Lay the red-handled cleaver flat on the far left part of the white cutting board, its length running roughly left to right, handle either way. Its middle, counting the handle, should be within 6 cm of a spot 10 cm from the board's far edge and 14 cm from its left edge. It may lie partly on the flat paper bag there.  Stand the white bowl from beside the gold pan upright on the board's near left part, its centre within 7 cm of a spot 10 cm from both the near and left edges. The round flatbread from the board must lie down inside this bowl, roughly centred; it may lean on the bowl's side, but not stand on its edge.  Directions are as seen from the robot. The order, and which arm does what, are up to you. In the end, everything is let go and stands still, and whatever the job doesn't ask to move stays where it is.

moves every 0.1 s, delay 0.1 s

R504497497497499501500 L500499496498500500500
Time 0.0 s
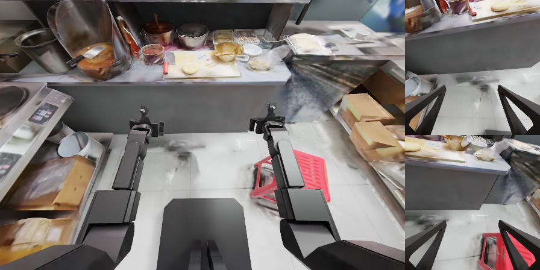C559 R579631350511552585599485496099e582610232 L439637347490556582599515502099e433610230

R509491494495498501500 L500497492496500500500
R523480487491497502500 L499492481491500499500
R537470481487497504500 L498490470487499499500
R549461476484496505500 L494486462485499499500
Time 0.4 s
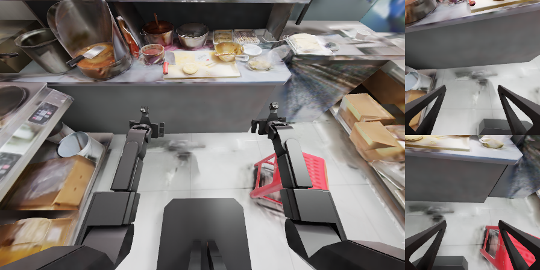C559 R582630344501568574600494504099e589607231 L440637340491568573599514500099e432610228

R549460473482496507500 L493484459483498498500
R552457475483498508500 L490480459484497497500
R548456478483498511500 L492481460484498496500
R548457481484500512500 L491483460484497496500
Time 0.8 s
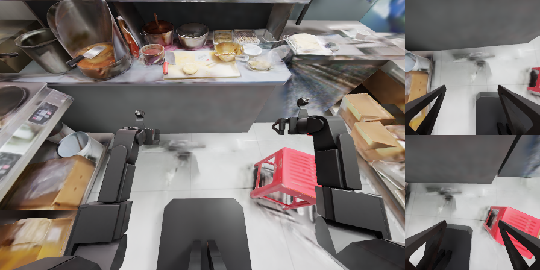C559 R596622331485585550599512510099e605600230 L439634325493585553600509499099e430609223

R548461480483502512500e569445500 L491484460484496495500
R544471481484503512500e578429492 L492485464486496495500
R549479475483500504500 L492487468487496496500e415456507
R529491481487502506500 L493490477491499499500e408449514
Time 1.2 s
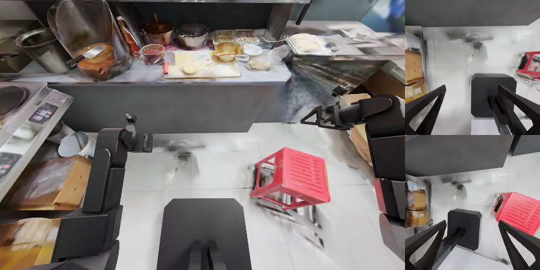C559 R612605323466588532594534505099e627581231 L437630310501595530600497505099e423606220

R516502486490502504500e520470495 L488493482493506507500
R506503492495501502500e511483497 L507497493498502498500
R509502495497501497500 L509498499
R503501498 L503497501e497497503
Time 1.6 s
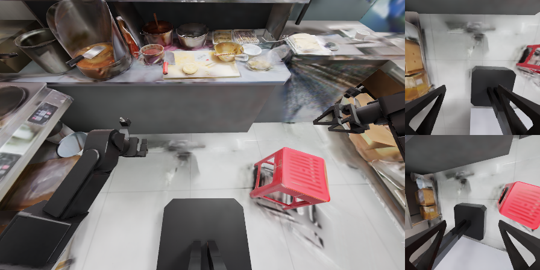C559 R617604319460589523591541500099e635570229 L433629303499598521600501504099e401593223

R502500498 L503497501
R502500498 L504497500
R503500498 L502496502
R502500498 L501497502
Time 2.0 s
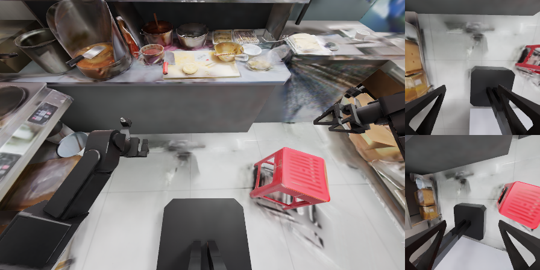C559 R617604319460589523591541500099e636570229 L435629303499598522600500504099e401593223

R502500499 L500497502
L500498501
hold
hold
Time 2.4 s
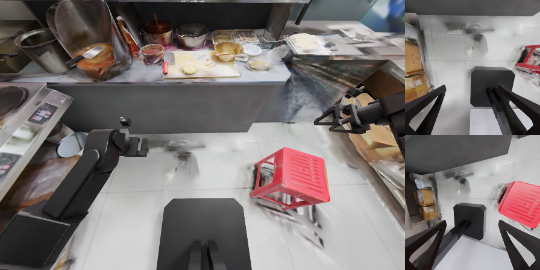C559 R618604319461589523591541499099e636570229 L435628303499598522600500504099e400593224

hold
B505500500
B510500500
B515500500
B519499500
B521499500
B521499500
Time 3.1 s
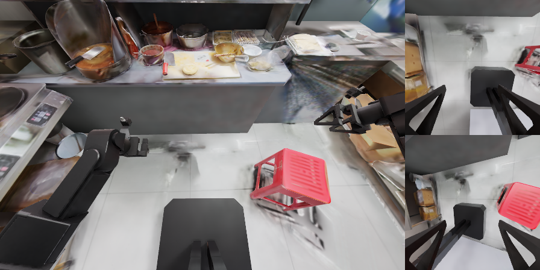C559 R618604319461589523591541499099e636570229 L435628303500598522600500504099e400593224

B521499500
B521499501
B520499501
B520498501
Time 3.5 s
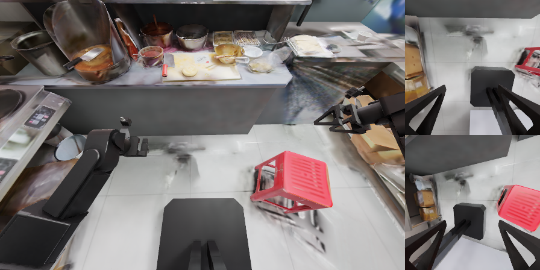C559 R618604319461589523591541499099e636570228 L435628303500598522600500504099e400593224

B520498501
B520498501
B520498500
B521498500
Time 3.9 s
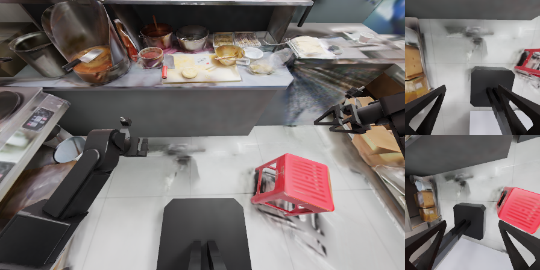C559 R618604319461589523591540499099e636570229 L435628303500598522600500504099e400593224

B521498501
B521498501
B521498501
B520498501
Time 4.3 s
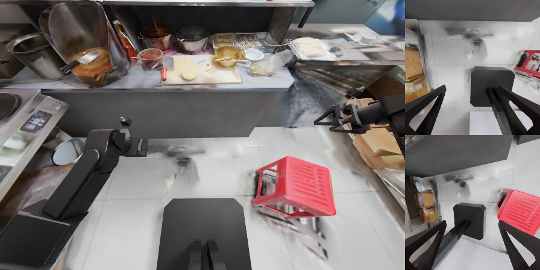C559 R618604319461589523591540499099e636570228 L435628303500598522600500504099e400593224

B520498500
B520498501
B520498501
B520498501
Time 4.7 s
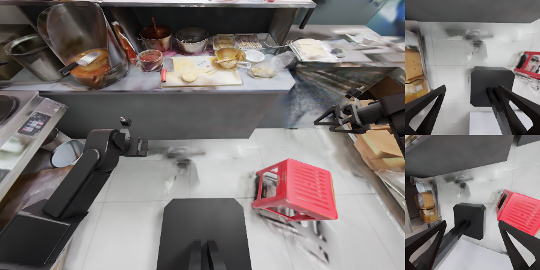C559 R618604319461589523591540499099e636570229 L435628303500598522600500504099e400593224

B521498501
B521498500
B521498500
B521498501
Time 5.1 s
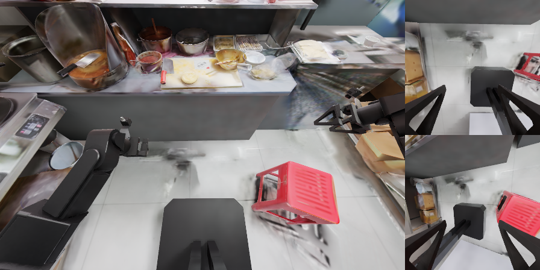C559 R618604319461589523591540499099e636570229 L435628303500598522600500504099e400593224

B520498501
B520498501
B520498501
B520498501
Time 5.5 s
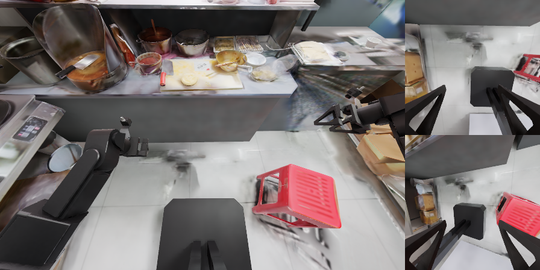C559 R618604319461589523591540499099e636570229 L435628303500598522600500504099e400593224

B521498500
B521498501
B521498501
B521498501
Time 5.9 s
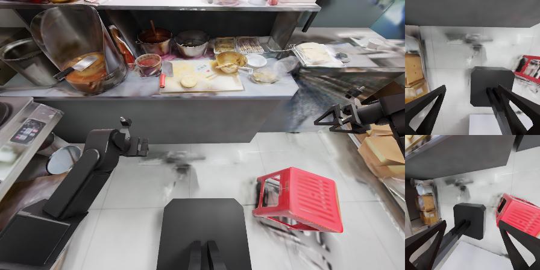C559 R618604319461589523591540499099e636570228 L435628303500598522600500504099e400593224

B520498501
B520498501
B520498500
B520498501
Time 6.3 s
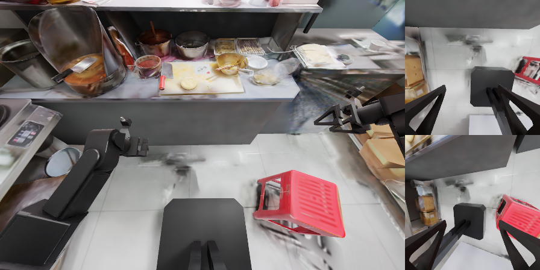C559 R618604319461589523591540499099e636570229 L435628303500598522600500504099e400593224

B521498501
B521498500
B521498501
B521498501
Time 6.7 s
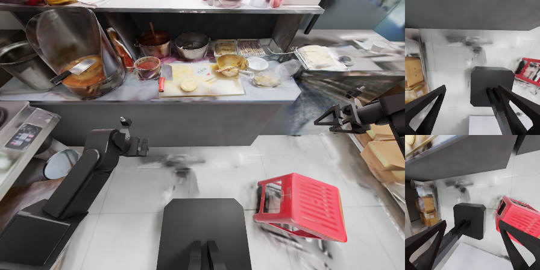C559 R618604319461589523591540499099e636570228 L435628303500598522600500504099e400593224

B520498500
B520498501
B520498501
B520498501
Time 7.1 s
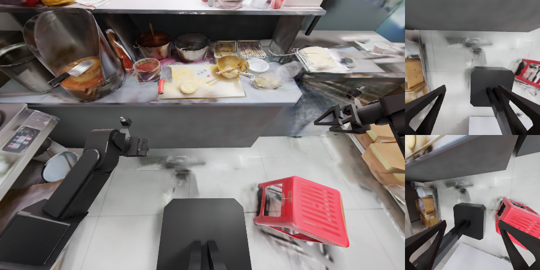C559 R618604319461589523591540499099e636570229 L435628303500598522600500504099e400593224

B520498501
B521498501
B521498501
B521498500
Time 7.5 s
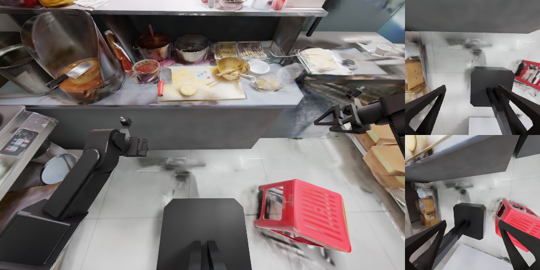C559 R618604319461589523591540499099e636570229 L435628303500598522600500504099e400593224

B521498500
B520498501
B520498501
B520498501
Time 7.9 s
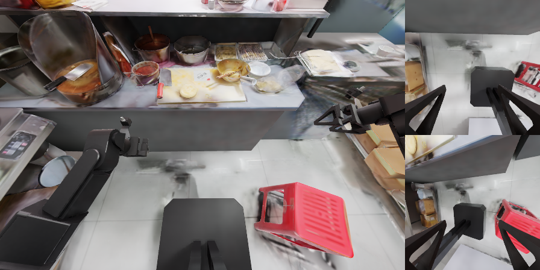C559 R618604319461589523591540499099e636570229 L435628303500598522600500504099e400593224

B520499501
B520499501
B521498500
B521498501
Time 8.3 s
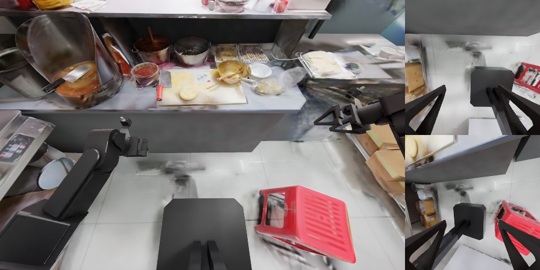C559 R618604319461589523591540499099e636570229 L435628303500598522600500504099e400593224

B521498501
B521498501
B520498501
B520498501
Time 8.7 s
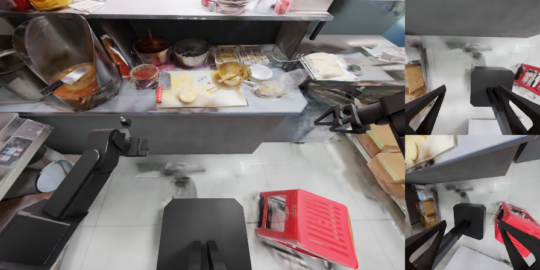C559 R618604319461589523591540499099e636570228 L435628303500598522600500504099e400593224

B520498501
B520498500
B521498500
B521498501
